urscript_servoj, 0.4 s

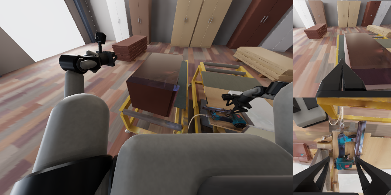R joints -40 82 -52 -78 5 -6 -62, 406 -520 178, 1 10 -100, 97 -25 -1, 69. L joints -9 34 28 -138 50 64 -13, 583 252 481, 90 -36 -24, -38 -93 -1, 0. Torso joints 538. Base. Camera 60 60 667, 69 2 -72, 0 -100 -2
servoj([-0.6926, 1.4287, -0.8993, -1.3605, 0.0854, -0.0966, -1.0758]) # right
rq_move(59) # right
servoj([-0.1493, 0.6012, 0.4963, -2.4036, 0.8690, 1.1254, -0.2329]) # left
rq_move(255) # left
set_torso([0.538])
set_base([0.000, 0.000, 0.0000])

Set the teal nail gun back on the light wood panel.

servoj([-0.8828, 1.3175, -1.1808, -1.1373, 0.0762, -0.1712, -0.9859]) # right
rq_move(60) # right
set_base([0.000, 0.000, -0.0003])
